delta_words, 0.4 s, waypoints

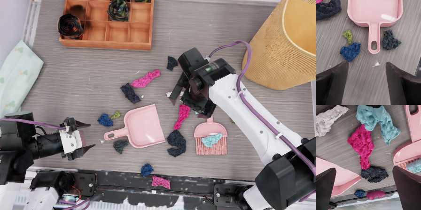R 103 681 117, -1 100 0, 88 1 -47, 88. L -209 631 20, 78 56 26, 29 5 -96, 57. Camera 751, 0 98 18, 100 0 0

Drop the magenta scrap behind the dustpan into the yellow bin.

R left 2 up 5 near 3 tipnear 1 L right 6 up 1 near 9 tipnear 2 cw 1 tipright 3 close 1
